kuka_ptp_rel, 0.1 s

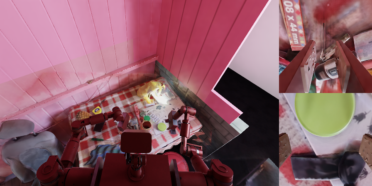R joints 152 -92 -77 -62 3 112 -94, 488 -262 59, 1 24 -97, 100 -3 0, 74. L joints 5 85 1 -70 -85 71 -140, 450 104 59, -5 -25 -97, 98 -22 1, 19. Camera -80 -17 1224, 63 2 -78, 3 -100 0

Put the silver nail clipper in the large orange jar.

R: GRIP(74.0)
L: PTP_REL {A1 0.25, A2 -0.16, A3 0.09, A4 -0.01, A5 0.18, A6 -0.27, A7 -0.02}
L: GRIP(16.3)
